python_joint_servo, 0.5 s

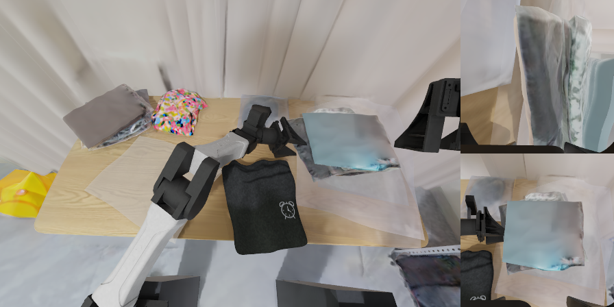R joints 0 78 97 -68 0 0, 303 -290 302, 65 1 -76, 0 -100 0, 73. L joints -32 159 124 9 46 -72, 467 -176 43, 16 -94 -31, 7 -30 95, 59. Camera 98 46 571, 54 2 -84, 4 -100 0
right.servo_j([-0.005, 1.365, 1.695, -1.195, -0.005, -0.004])
right.gripper.move(0.073)
left.servo_j([-0.553, 2.775, 2.167, 0.149, 0.795, -1.253])
left.gripper.move(0.059)

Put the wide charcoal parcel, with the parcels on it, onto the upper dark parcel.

left.servo_j([-0.575, 2.864, 2.246, 0.389, 0.822, -1.387])
left.gripper.move(0.040)
